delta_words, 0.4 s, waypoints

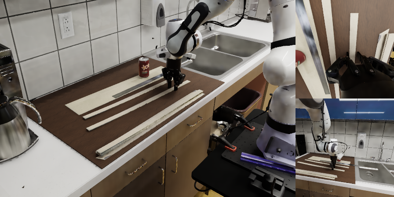R 127 676 1296, 1 100 0, 70 -1 -71, 38. Camera 881, 0 50 87, 100 0 0

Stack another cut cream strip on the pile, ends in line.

R left 1 down 1 tipaway 0 open 1
